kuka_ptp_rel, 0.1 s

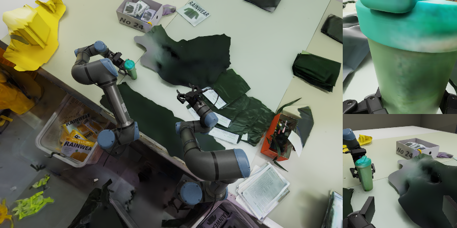R joints -53 -107 -124 34 114 -8, 522 55 305, 46 85 -26, 88 -48 0, 88. L joints -39 -139 -71 -127 54 165, 539 513 82, -1 -95 -31, -100 1 0, 64. Camera 14 -164 1334, 29 17 -94, 52 -86 0

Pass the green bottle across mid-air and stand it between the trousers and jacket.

L: PTP_REL {A1 0.00, A2 -0.07, A3 -0.04, A4 0.10, A5 0.00, A6 0.00}
L: GRIP(24.1)
